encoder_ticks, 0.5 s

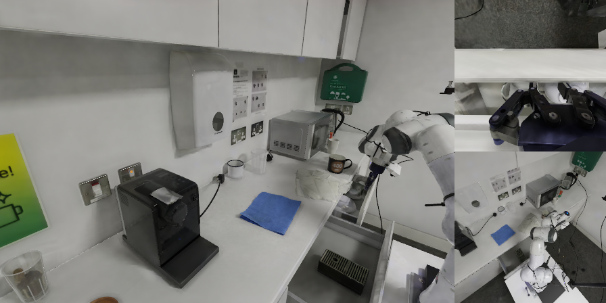R joints -38 49 -32 -90 44 129 -90, 339 -625 -78, 18 2 -98, -3 100 1, 46. Camera 226 789 590, 61 -71 -36, -76 -65 0
1612,2605,1689,1029,2551,3513,1018,46

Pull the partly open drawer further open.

1591,2579,1660,962,2534,3534,964,46
